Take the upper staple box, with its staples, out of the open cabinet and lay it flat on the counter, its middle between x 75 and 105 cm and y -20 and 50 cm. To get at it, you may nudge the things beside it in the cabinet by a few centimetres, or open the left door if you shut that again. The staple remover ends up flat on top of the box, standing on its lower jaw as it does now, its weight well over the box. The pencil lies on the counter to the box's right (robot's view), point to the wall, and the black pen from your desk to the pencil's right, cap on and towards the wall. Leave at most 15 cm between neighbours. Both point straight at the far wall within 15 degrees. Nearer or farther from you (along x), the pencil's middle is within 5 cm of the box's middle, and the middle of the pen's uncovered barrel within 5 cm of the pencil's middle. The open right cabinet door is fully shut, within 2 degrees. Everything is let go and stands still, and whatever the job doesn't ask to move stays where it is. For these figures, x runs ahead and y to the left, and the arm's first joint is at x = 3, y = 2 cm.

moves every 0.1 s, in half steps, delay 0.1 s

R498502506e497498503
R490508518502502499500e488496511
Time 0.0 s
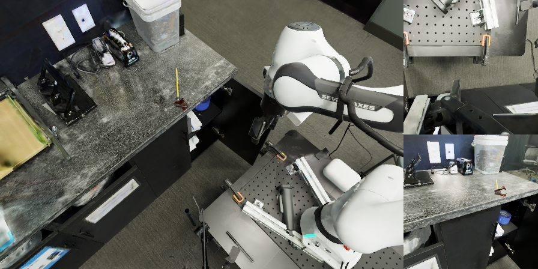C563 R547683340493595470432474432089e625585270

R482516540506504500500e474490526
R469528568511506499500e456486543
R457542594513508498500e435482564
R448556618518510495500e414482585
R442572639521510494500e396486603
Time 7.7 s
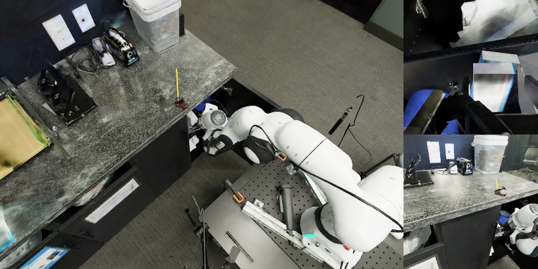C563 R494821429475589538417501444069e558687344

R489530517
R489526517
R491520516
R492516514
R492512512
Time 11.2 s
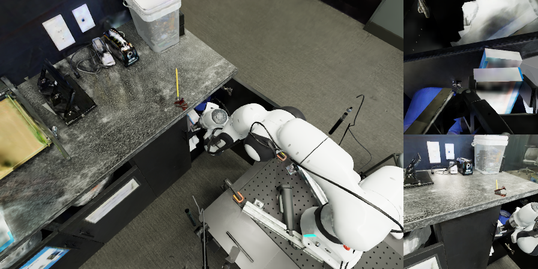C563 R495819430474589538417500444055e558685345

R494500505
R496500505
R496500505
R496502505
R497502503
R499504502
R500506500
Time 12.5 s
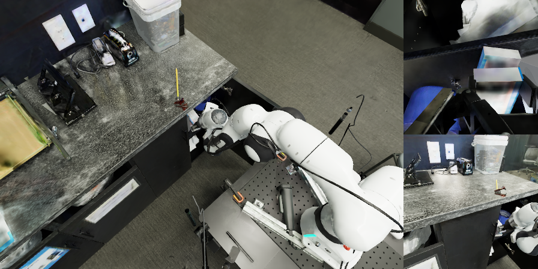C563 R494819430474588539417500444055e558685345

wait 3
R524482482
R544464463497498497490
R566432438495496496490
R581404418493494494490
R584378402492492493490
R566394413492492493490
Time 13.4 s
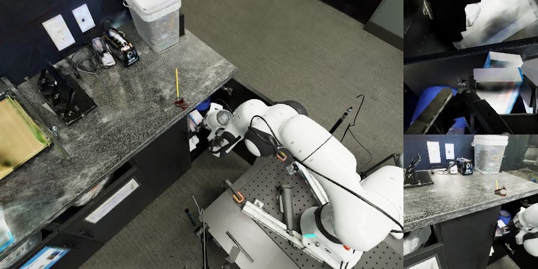C563 R501815426474588539417500444055e558676347

R565386402490490493490
R564380390490490493490
R551404407492490493490
R556394398492490493490
R554386389492488493490
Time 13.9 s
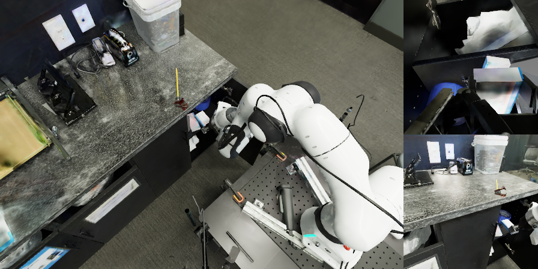C563 R510800415475591534419500442055e558653347

R556374377490488493490
R545396399492488493490
R540388393493488494490
R538382386493488494490
R528368379495488494490
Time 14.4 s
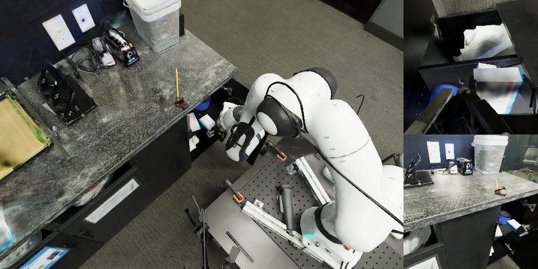C563 R516785401477593530420500439055e559634342

R519390401497488497490
R513380402497490497490
R499374406501490498490
R485360404502492501490
R466350404504492501490
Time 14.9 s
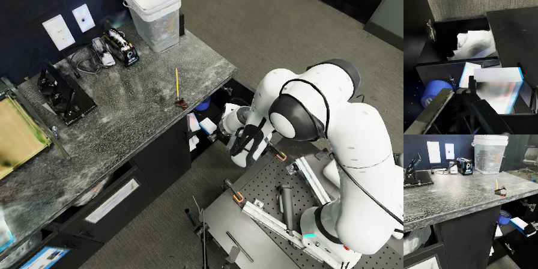C563 R516768388476593528423500436055e561616331

R475382422
R470384424501496502490
R469382428503496503490
R460372425505496506490
R449360418505496506490
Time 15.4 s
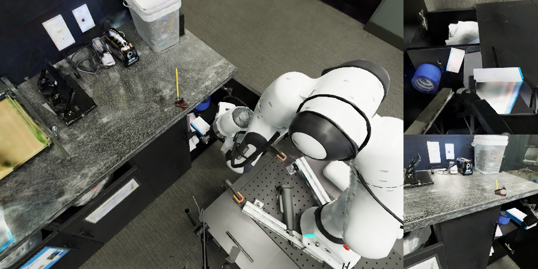C563 R506748378474592531425501434055e564602314

R445356413504494507490
R433366426504492507490
R424378442502492507490
R424416475501492504490
R423448506499494502490
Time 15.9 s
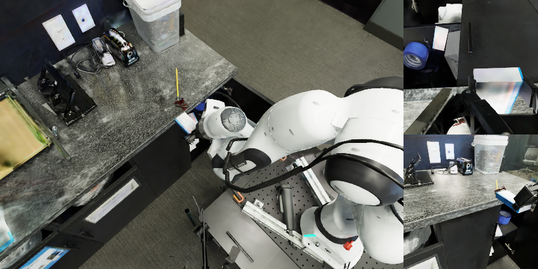C563 R491726368469589535426500433055e569593296

R423472533
R448486533
R444500540502494499490
R437508544503494497490
R425512549501492498490
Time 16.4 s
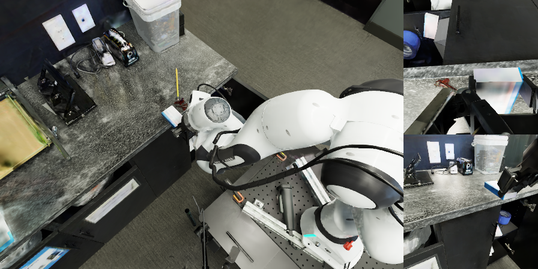C563 R479720372468588535425499433055e567594295

R438510540501494498490
R433510543501494498490
R430510546501494498490
R432508540501492498490
R436518539501492498490
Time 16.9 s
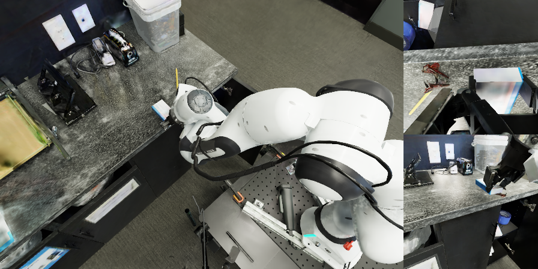C563 R468721380469588535425500434055e559600300

R442526535501492498490
R452540529500494500490
R457548525500494500490
R465558519498494499490
R472560517500494500490
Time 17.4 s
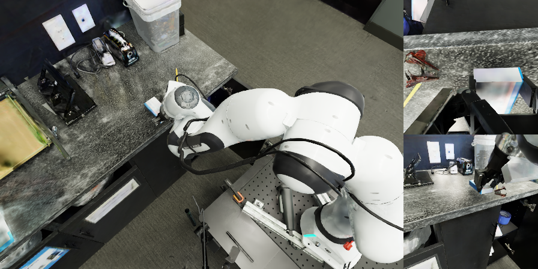C563 R460727386469588535425500433055e552607304

R477552514500494500490
R480540511501492502490
R481526507501492502490
R484518506501492502490
R486510504501494502490
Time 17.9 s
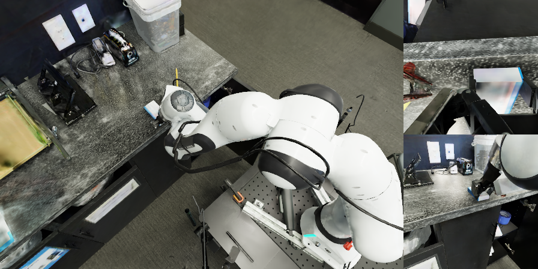C563 R457736389470589534426501433055e548614307

R487508500501494502490
R490508499501494502490
R492508498501494502490
R495508496499494502490
R495508496499494502490
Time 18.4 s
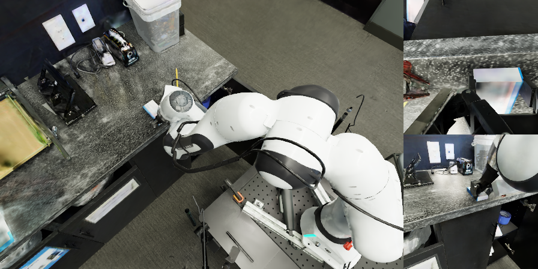C563 R456737390470589535426501433055e547615308

R495508496499494502517
R497508497499494502517
R497508497499494502517
R497506497502496501512
R510470486
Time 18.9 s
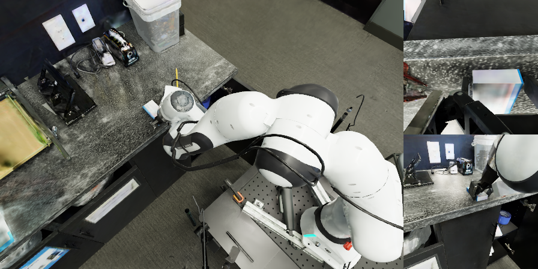C563 R456738389468589534427500432071e547615309

R523436473
R544412480496490493496
R565398486490480484500
R579418509483470474489
R581440528478464468493
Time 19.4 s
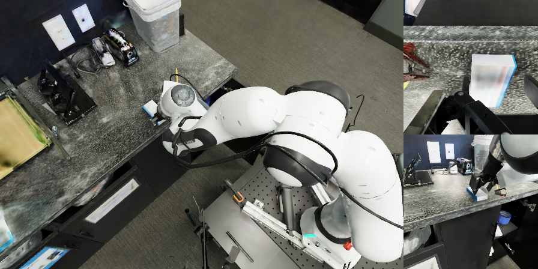C563 R457729389468589532432501427068e551611309

R577460542477460466488
R563476548481460467494
R542486535487470475494
R531492528488474478493
R523500521489476480495
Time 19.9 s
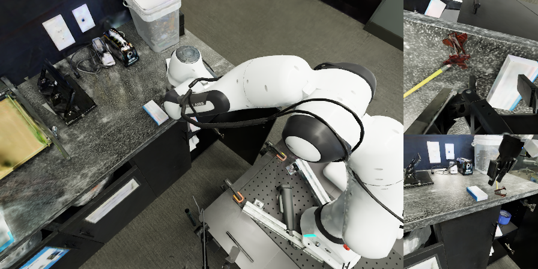C563 R469722398478596514450502414055e561606317

R520502523491478481495
R522502525493482481500
R520502523494486484500
R519502520494488484500
R518502518496490484500
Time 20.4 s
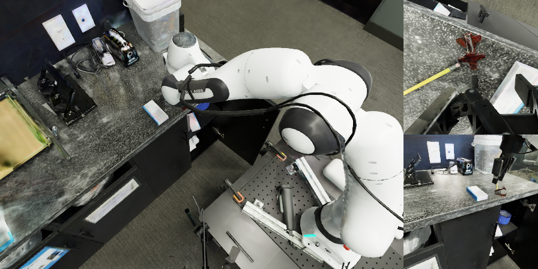C563 R471721401484598507461500408049e561609321

R520500518496490484500
R521500521496490484500
R520500516496492486500
R517500513497496489500
R514502508498498491500
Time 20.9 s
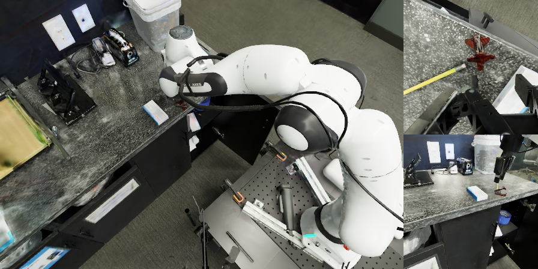C563 R472721404488599503467499405049e560611324

R513502504500500492500
R514502502500500492500
R515500500500502492500
R512500502502502494500
R510500503
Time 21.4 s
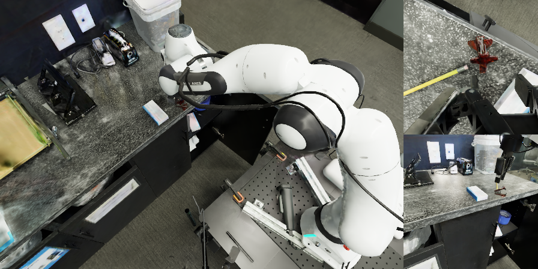C563 R473721404490599502469499405049e560612325

R506500502
R504500499
hold
hold
hold
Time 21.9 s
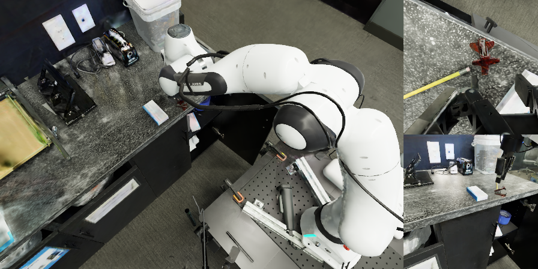C563 R474721405491600503468500405049e560612325

R490520512501492498479
R480540523501486498479
R476560524500486500481
R477574522500488500491
R480574517499490502500
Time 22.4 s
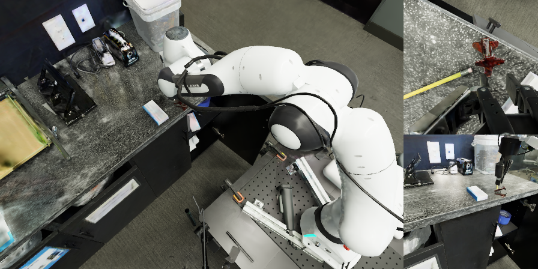C563 R473726406493600503470501405028e558615326

R479564515501492504500
R480544513500494506500
R480528511500494506500
R483512509502494507500
R483504509502494507500
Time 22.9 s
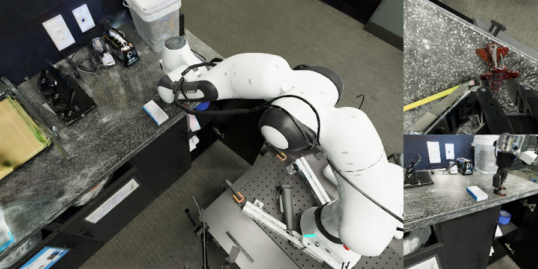C563 R472736407495600502471500404028e555621329

R485502508502494507500
R486502506500494506500
R486504506500494506472
R486504506500494506472
R488504505501496504474
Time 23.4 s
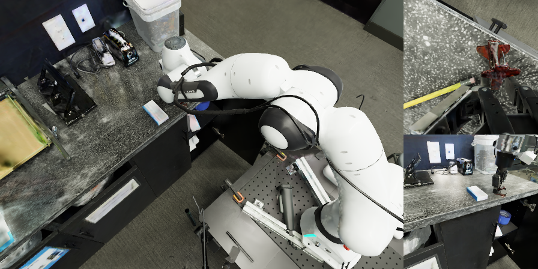C563 R472736407494600502472500404021e555622330

R493504504501498504484
R494504500499498502488
R496504499499500502488
R499506498499500502488
R499506498
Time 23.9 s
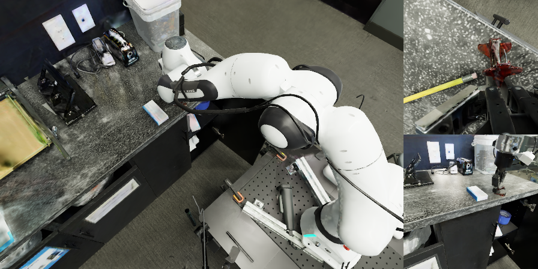C563 R470736408492600503474501403013e555622330

R501476496
R501448496
R503426497
R506410493
R512424489
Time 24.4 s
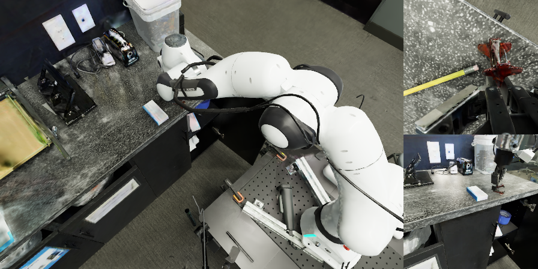C563 R469732409490599504474501403013e555622330

R514444488
R517466486497502495490
R517480486495502494490
R518484489495502494490
R516484488497502495490
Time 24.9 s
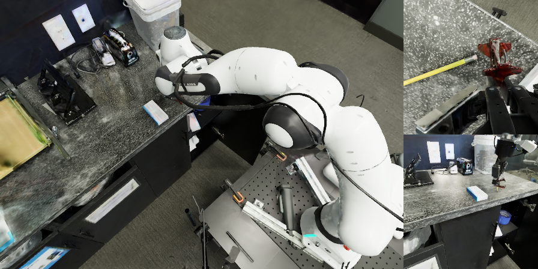C563 R468726409490599503474500403012e557619329

R513482491
R510484495
R509490497
R509496497
R509502498
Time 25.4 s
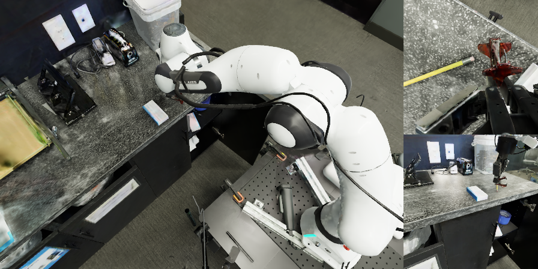C563 R469724408491600502474499403012e557618328

R506504500
R504504501
hold
hold
R497500503
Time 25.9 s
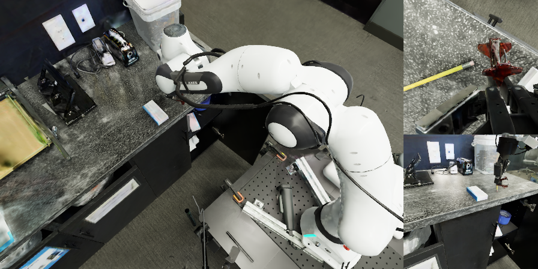C563 R471724408492600502473499404012e557617328

R495498503
R495500503
R495500503
R497500503
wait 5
R481502494500510500490
R464502489500520500490
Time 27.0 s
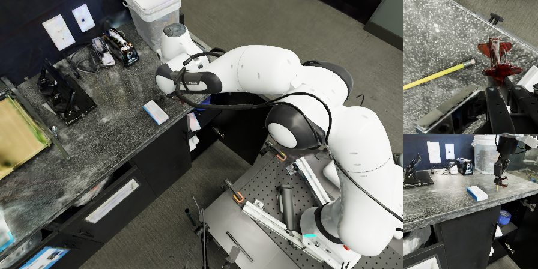C563 R470724408492600503473500404012e557617328

R438502484500530500490
R420502482500538500490
R408506485500544500490
R407510485499546498490
R412514488499544498490
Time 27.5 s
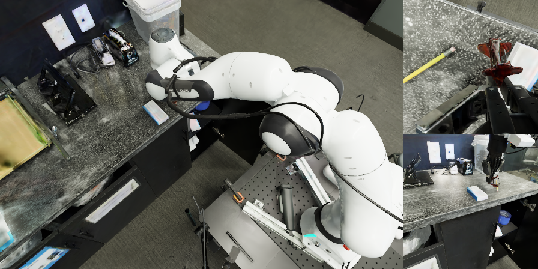C563 R460723403491599505453500412012e553620325

R417516492497540497490
R432526498497534497490
R443538502497528497490
R461542505499518498490
R475540507499512498490
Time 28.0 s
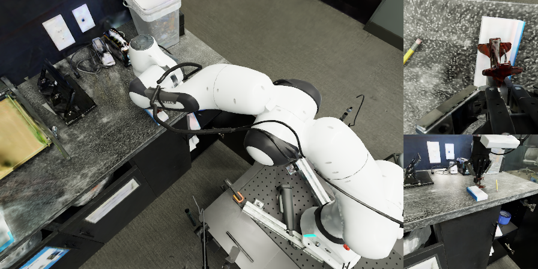C563 R448725400493600507434501425012e546629324

R486534506496506499490
R490526505
R493520504
R493518504
R493514502
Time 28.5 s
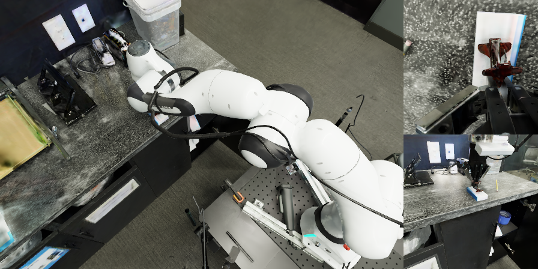C563 R446729401494600508432501427012e544634325

R493514502
R493512502
R493512502
R493512502496500501522
R493512502496500499522
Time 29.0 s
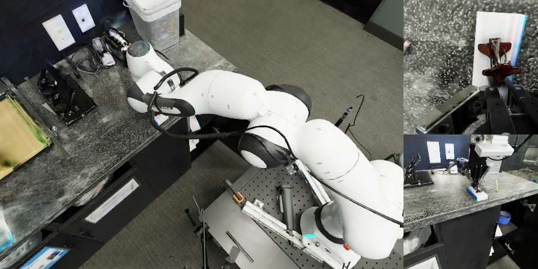C563 R446730401494600508432501427012e543635325

R493510502496500499522
R496508501496500501513
R496472501
R500436500
R502394499498502499500
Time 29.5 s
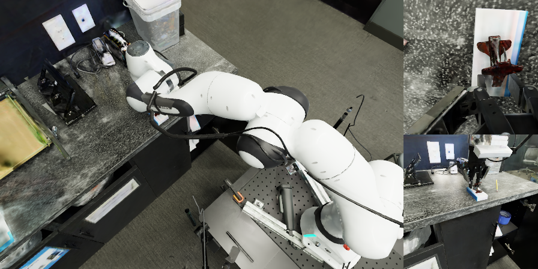C563 R445730401494600506431501427034e543637326

R509364498
R531384515496518499500
R553414533497532497500
R569460548495544496500
R574492553493548496500
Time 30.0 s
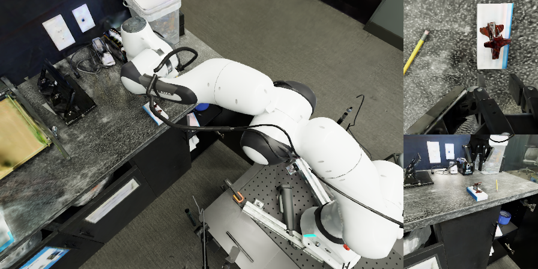C563 R447712405495600506425500434034e545633326

R574514553493550496500
R572524553493552496500
R566536551495552496500
R560544549494548498500
R545538537496536499500
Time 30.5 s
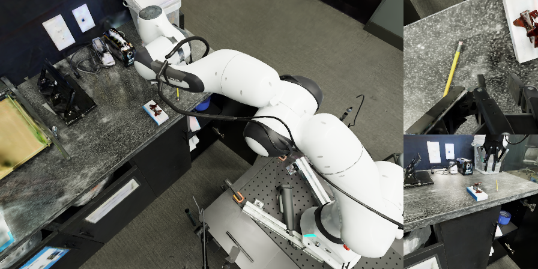C563 R461715417498600503408500461034e548634331

R539534530496532499500
R531526528498528499500
R526522526498526499500
R522520523498522499500
R518516518500518500500
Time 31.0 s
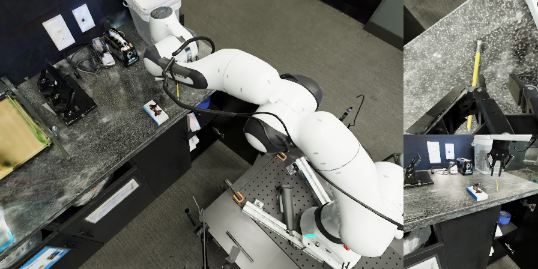C563 R468721423500600501402500479034e550637334

R516512515501514498500
R515510513501512498500
R513508512500512500500
R513508512498512499500
R515508513498512499500
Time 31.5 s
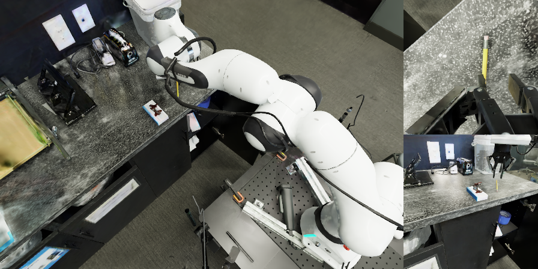C563 R470724425500600500401500487034e550639336

R514508510498510499500
R510504507500506500500
R507502504
R504498501
R504498501
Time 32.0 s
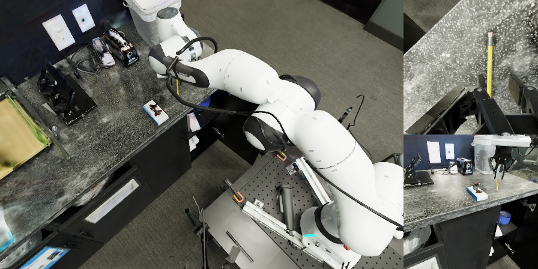C563 R472725427500600500400500491034e550640337

R504498501
R504498501
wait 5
R501518498
R501538498
R499556498
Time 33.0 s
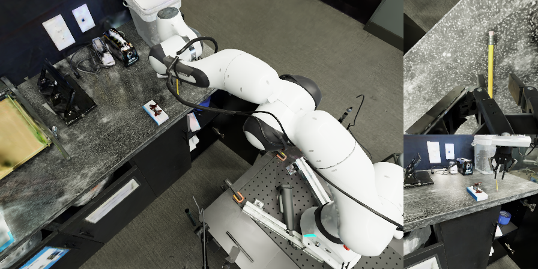C563 R472726427500600500400500492034e550641337

R497568497
R495560496
R494546498
R494530498
R492518498
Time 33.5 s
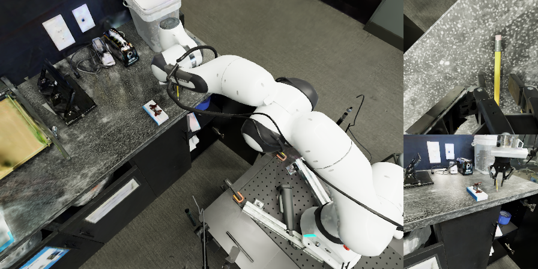C563 R473735427501600500400501492034e550643337

R492514498
R492512498
R492514498
R492514498
R492514498
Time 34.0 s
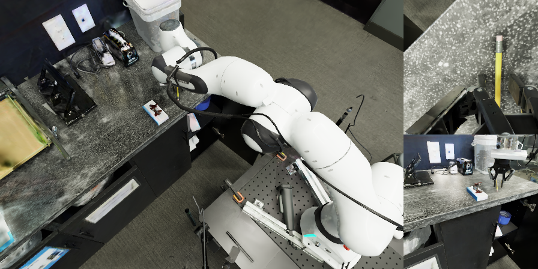C563 R473737427501600500400501492034e549644337

R492514498
R492512498
R494512498
R496508501
R496506501
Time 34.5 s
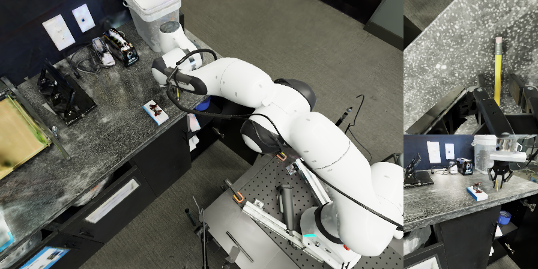C563 R473738427501600500400501492034e549645337

R496504501
R496504501
R496504501500498500466
R498504501500500500466
R499504502500500500468
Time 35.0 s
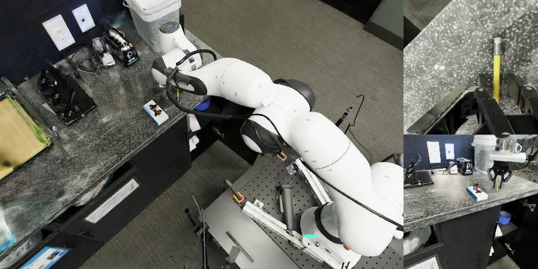C563 R472739427500600500400500492027e549645337

R502506501500500500478
R504506501498500499488
R504504501498500499493
R504504501500500500493
R504504501501500498493
